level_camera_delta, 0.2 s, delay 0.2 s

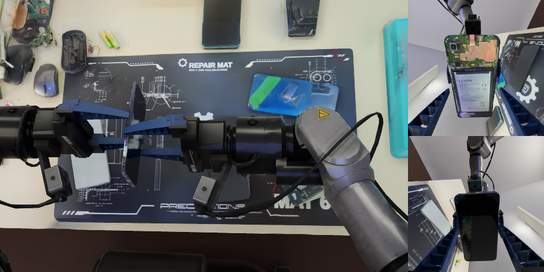R -184 668 122, -100 0 2, 0 -97 26, 74. L -202 676 145, 100 0 -2, 0 97 -26, 89. Camera 852, -11 98 19, 99 12 0

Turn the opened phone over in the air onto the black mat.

R500500500500500500459 L503499500500500500499
